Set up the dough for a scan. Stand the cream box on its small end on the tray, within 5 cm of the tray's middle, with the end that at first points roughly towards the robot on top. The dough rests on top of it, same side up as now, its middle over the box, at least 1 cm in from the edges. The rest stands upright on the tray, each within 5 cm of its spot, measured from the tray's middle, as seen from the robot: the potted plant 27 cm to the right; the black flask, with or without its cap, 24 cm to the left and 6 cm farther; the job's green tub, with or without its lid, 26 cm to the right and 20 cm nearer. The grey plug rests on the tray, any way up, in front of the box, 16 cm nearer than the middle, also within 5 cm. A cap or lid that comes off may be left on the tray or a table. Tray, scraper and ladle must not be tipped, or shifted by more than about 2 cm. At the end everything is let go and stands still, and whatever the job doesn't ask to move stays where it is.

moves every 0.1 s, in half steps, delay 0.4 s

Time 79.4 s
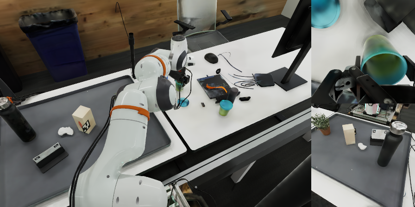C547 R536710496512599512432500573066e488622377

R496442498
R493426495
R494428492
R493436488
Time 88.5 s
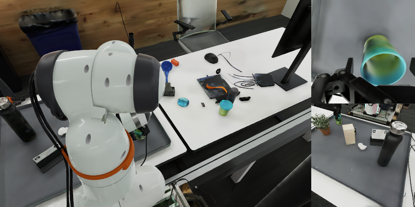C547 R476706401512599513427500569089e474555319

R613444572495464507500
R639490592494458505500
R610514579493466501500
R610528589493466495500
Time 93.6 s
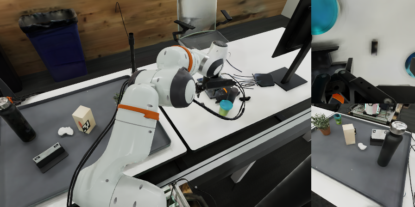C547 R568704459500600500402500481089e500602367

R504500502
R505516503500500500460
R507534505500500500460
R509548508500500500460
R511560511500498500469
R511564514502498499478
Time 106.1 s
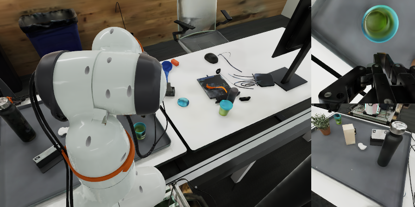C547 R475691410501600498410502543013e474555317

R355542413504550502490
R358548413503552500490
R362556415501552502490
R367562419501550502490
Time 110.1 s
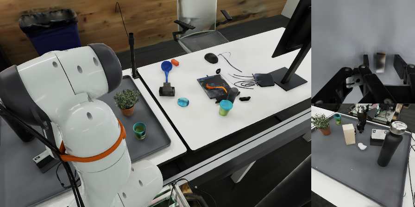C547 R415719377500600500455500589048e455559325

R417346524497508500500
R393370539497514500500
R378396552496518501500
R374456573494524499500
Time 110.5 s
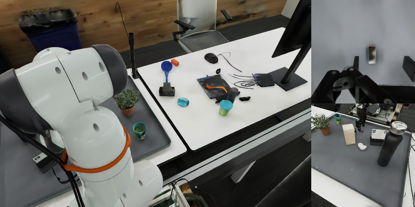C547 R412705380500600501457499590071e459556317

R377508592492526499500
R394556591490524497500
R411584588489522496500
R432586572491518495500
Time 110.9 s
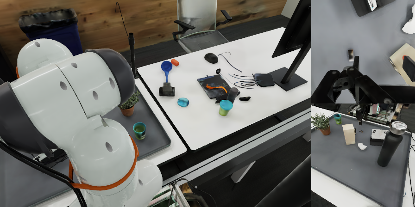C547 R396685388498600504464496593071e460555313

R446572560493514495500
R459552548496510495500
R470536539498506497500
R479522525
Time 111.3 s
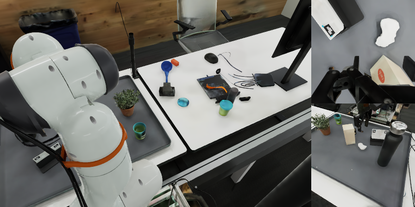C547 R383692400498600502475498597071e451560324

R487512516
R492508509
R495504504
R497504502
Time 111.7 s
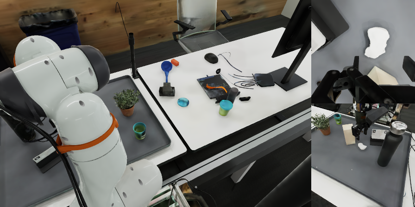C547 R378698406499600501480499598071e446566333

R498506501
R498506501
R500504500
hold
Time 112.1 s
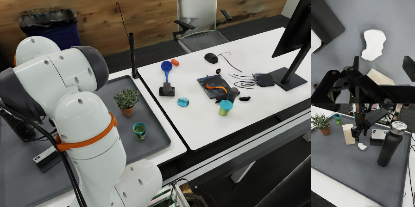C547 R377698407499600501480499598071e445567334

hold
hold
hold
hold
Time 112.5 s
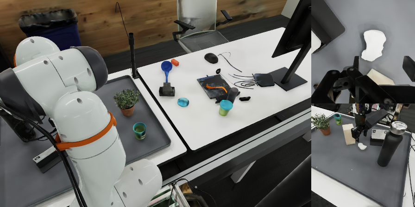C547 R377699407500600500480500598071e444567334

R498518501500502500500
R495536504500504500500
R492554503
R488564507501506502500
R487564510502504503500
R489560509502504503500
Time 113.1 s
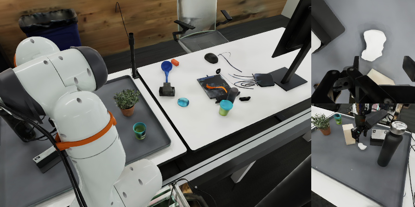C547 R377700407501600499481501598071e443568335

R492552509
R493546508504502505500
R494538505504500505500
R495534504504500505500
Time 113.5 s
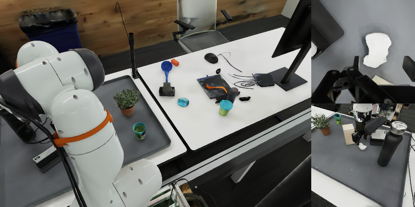C547 R377708406502600498483502598071e441571338

R495530504504500505500
R495528504504500505500
R495520504505500503500
R494512505505500503500
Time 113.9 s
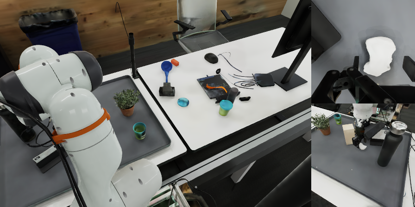C547 R377715406502600498483502599071e438574341

R494506505504500505500
R494502505504500505500
R494502505504500505500
R494502505504500505500
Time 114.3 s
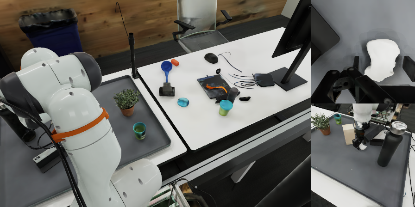C547 R378719406502600498483502599071e437576342

R495502504
hold
hold
R503500498
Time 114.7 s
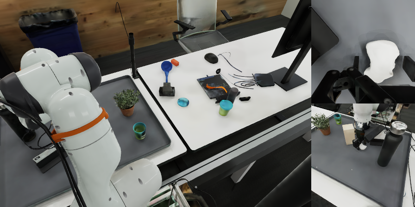C547 R377719407501600499483501599071e437576343

R505500496
R505500496
R502500496
R503498498
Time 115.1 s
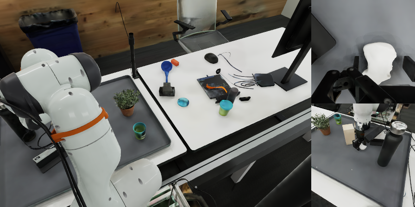C547 R376719407500600500483500599071e437576343

hold
R502496499
R502496499
R502496499
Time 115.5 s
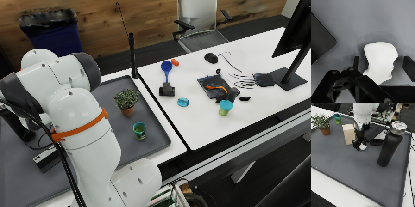C547 R377719407500600500483500599071e437576343

R502496499
R502496499
R502496499
R502496499
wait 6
R497500500500500500460
R497500500500500500460
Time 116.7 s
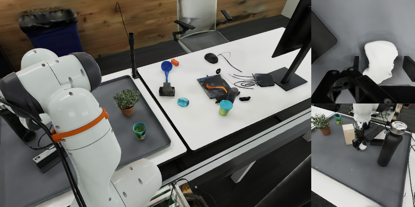C547 R377719407500600500483500599071e437576343

R497500500500500500460
R497500500500500500460
R497500500500500500460
R497500500500500500460
R497482500500500500460
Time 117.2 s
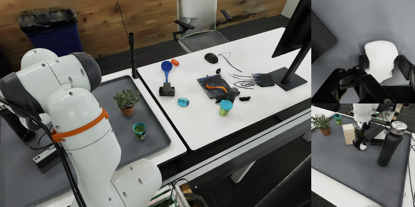C547 R377719407500600500483500599054e437576342

R497466500500500500461
R499440498500500500461
R502418496
R504418492
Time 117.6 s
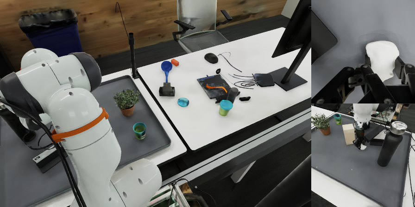C547 R377719407500600500483500599040e437575342

R506424488
R507452487
R507476487
R509492488
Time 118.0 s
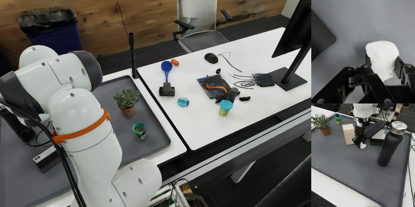C547 R376710408499600502484498599039e439573340

R507500489
R505500491
R504498492
R503498495
